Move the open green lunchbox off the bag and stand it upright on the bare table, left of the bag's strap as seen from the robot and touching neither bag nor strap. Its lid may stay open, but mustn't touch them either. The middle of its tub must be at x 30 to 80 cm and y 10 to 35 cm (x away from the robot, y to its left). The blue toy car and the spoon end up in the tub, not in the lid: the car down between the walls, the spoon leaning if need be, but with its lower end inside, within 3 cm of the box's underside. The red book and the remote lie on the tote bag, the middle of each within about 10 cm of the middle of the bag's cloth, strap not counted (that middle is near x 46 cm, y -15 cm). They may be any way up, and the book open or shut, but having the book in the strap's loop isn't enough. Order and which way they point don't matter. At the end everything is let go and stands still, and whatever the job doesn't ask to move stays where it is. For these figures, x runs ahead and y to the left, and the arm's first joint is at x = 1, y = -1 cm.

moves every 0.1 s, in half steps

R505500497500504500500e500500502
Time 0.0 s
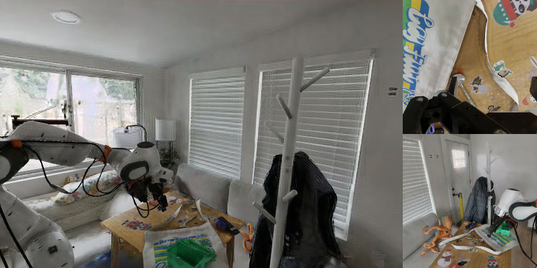C508 R453624480509594532441479578088e365538375

R519504487497514505500e505496511
R541508473494528510500e512492522
R567512454491546515500e519488536
R589514436486560518500e529486548
R608514419483574521500e541482558
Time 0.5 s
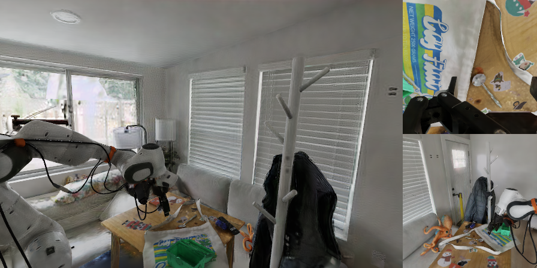C508 R461627473509596527461478590088e366537379

R616516405481582523500e551482563
R622520393480590526500e562484565
R621522381480594526500e570486563
R615522376479594524500e574488558
R605522377479592522500e575492551
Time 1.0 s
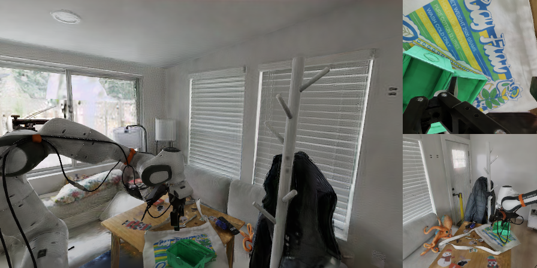C508 R482631452507599512518487597088e375535388

R592520382480584519500e573496543
R576516394482574517500e567498535
R558512413485560512500e556500525
R540504438488544509500e542500518
R522498466491526506500e526500512
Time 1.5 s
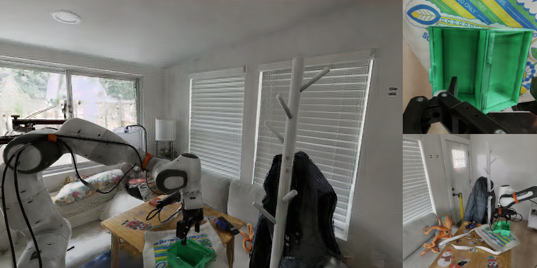C508 R494635434502600503555497583088e384534393

R510494483493514504500
R504492491495508503500
R502492493495506503500
R502492493495504503500
R502492493495504503500
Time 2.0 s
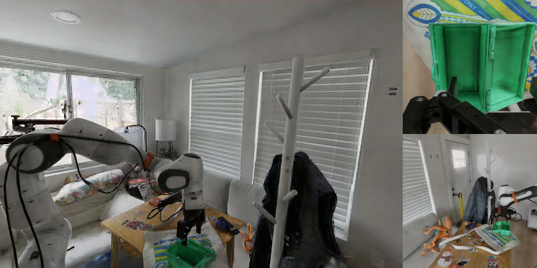C508 R494635433500600501559499581088e385534393

R503494495
R503496497
hold
hold
hold
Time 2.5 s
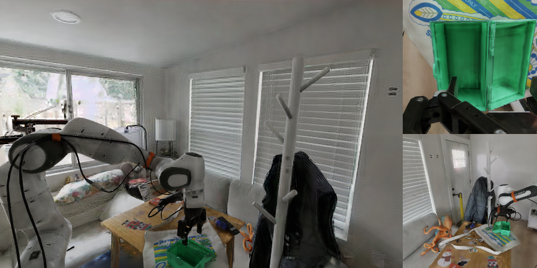C508 R495634433499600500560501580088e386534394

hold
hold
hold
R502518500502498500466
R506536499502496500466
R506548500501496498467
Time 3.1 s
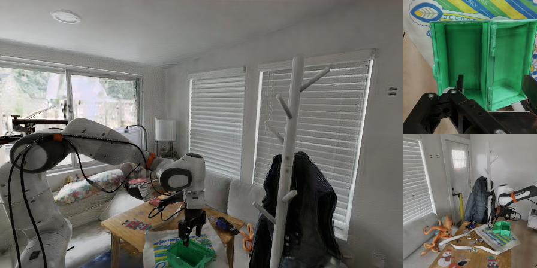C508 R495636433499600499560501580069e387534395

R506556500501494498477
R506556500501494498488
R504552501503494495500
R504538501503496495500
R502524500503496495500
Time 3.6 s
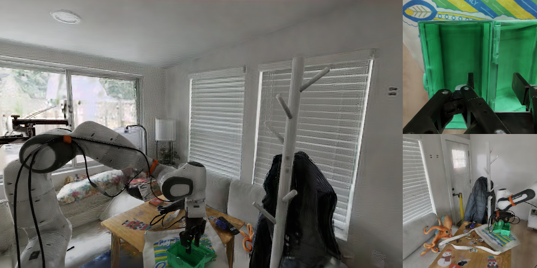C508 R496644433498600499560503580052e391535396

R502512500503496495460
R502508500503496495460
R502506500503496495460
R502506500503496495462
R501506498503496495473
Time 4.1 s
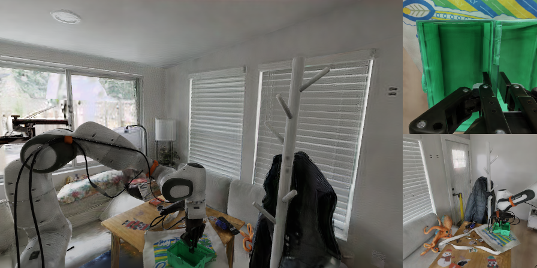C508 R496645433498600499559502581016e391535396

R500504498503496497483
R500504498503496497484
R500502498501498498484
R498484499501498498484
R498464499
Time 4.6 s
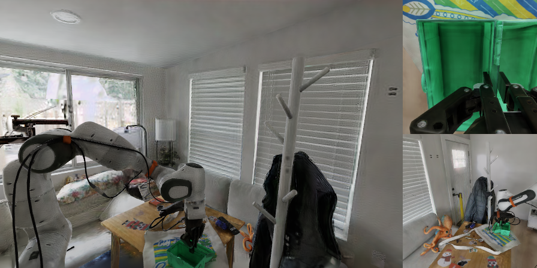C508 R496645433500600500558500582015e390534396

R496430499
R495396497
R493406498
R491428498
R491458498
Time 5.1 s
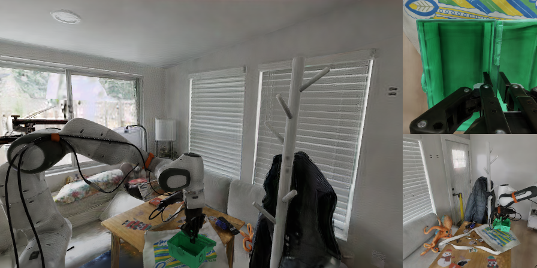C508 R497634433503600501557498582015e385534394

R491478498498502507490
R491484498498502507490
R496486499500502506490
R498488500
R500494502
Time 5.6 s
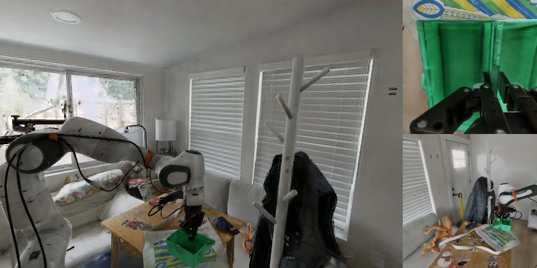C508 R495631432500600500557500582015e385534394

hold
R501502504
R500504506
R500504506
R501504506
R501502506
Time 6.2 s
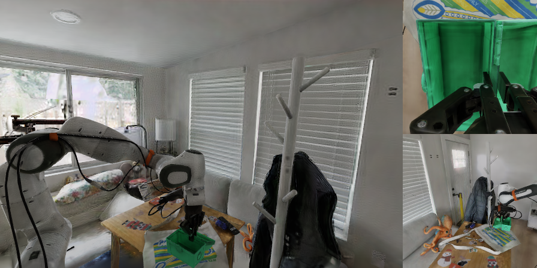C508 R495631432500600500558500582015e385534394

R501502504
hold
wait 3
R485500516500494498490
R469500531500486498490
R446500549500478498490
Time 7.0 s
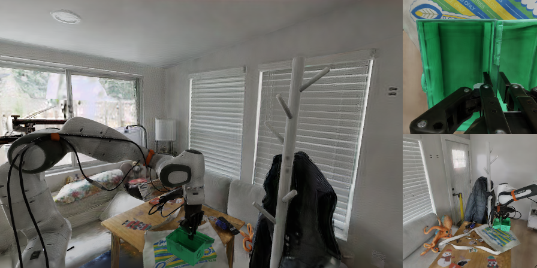C508 R494632436499600500556500583015e385534394

R430500559500472498490
R418500558500468498490
R411498555500466498490
R410498552501466498490
R411498549501466498490
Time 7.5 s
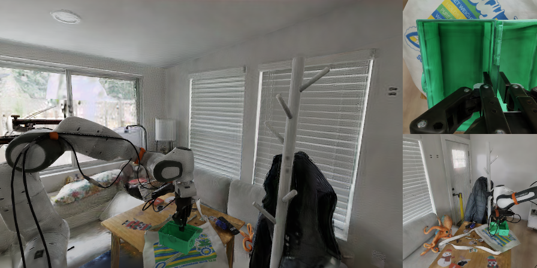C508 R482632449499600500540500592015e381534393

R411498549500466498490
R413500549500466498490
R415500548500466498490
R415500548500466498490
R415500546500466498490
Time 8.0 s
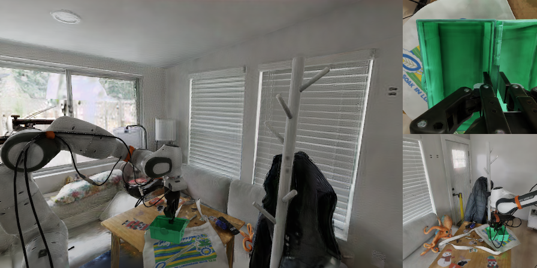C508 R469632462499600500521500598015e376534392

R417500546500466498490
R417500546500466498490
R417500546500466498490
R420502543500466498490
R420502543500466498490
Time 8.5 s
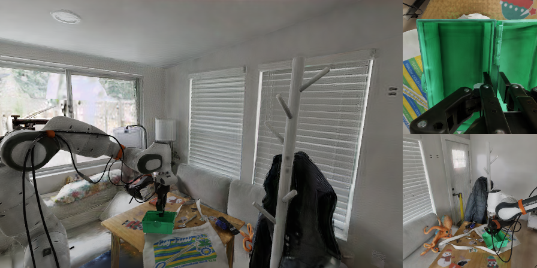C508 R455632475499600500501500600015e374534391

R421502545500466498490
R422502544500466498490
R425502546500466498490
R427500547500466498490
R430500549499466496490
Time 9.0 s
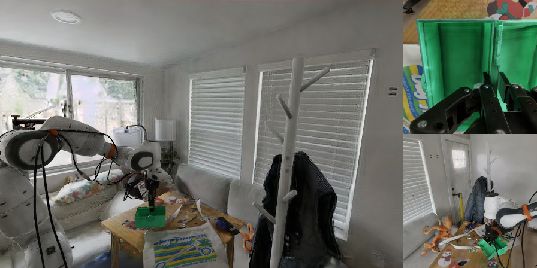C508 R440632486499600500481500598015e373534391

R431500553501466498490
R432500558501466498490
R437500561501466498490
R440506565500466498490
R440510567500466498490
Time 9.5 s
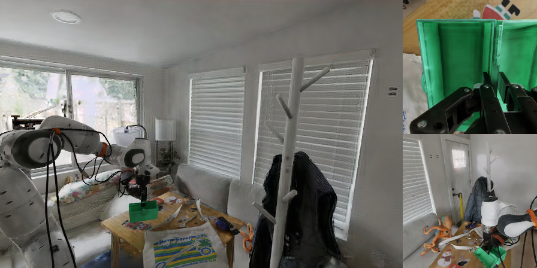C508 R426632496499600500463500593015e373534392

R448528563500470500490
R455546559502472500490
R475568541502480500490
R490582525501486498490
R503576512501492498490
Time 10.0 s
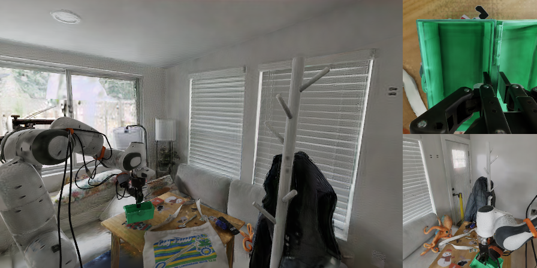C508 R418640505498600500452500588015e377534399

R506566500501494496490
R509542496501494496490
R509522496502494493490
R509510494502494493524
R509510494502494493524
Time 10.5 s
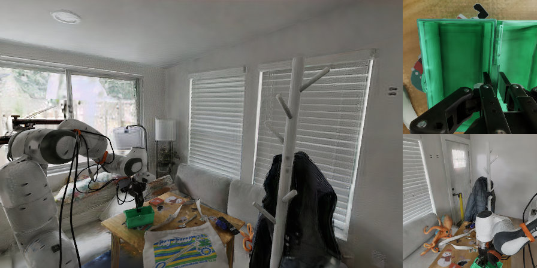C508 R418646506497600499452499588020e379534402

R509510494502494493524
R509510494500494494514
R508492492500496494505
R506472492
R506438492501498496540
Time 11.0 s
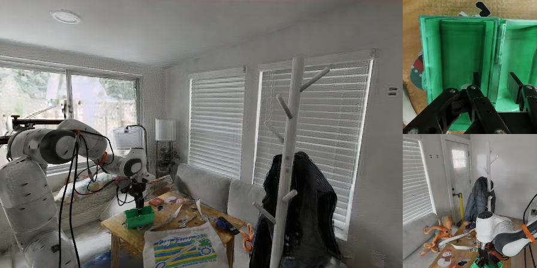C508 R419646506499600500450499587041e379534401

R506408492500500498540
R504418491498500499540
R501440489498500500535
R499468490498500500525
R499486488497500503516
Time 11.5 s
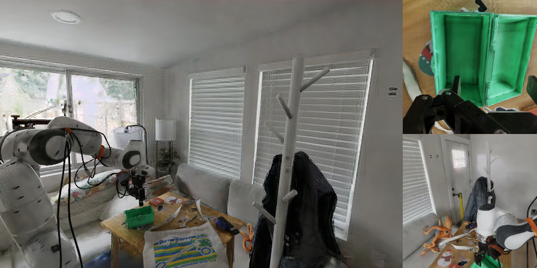C508 R419636506501600502449499586085e376534397

R497492488497500503506
R497492488
R498490492
R499490496
R498492500
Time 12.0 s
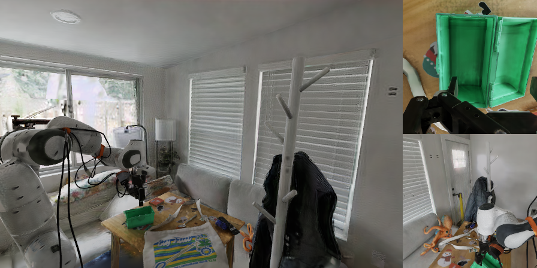C508 R419635505501600500449500586088e375534397

R498494500
hold
hold
hold
hold
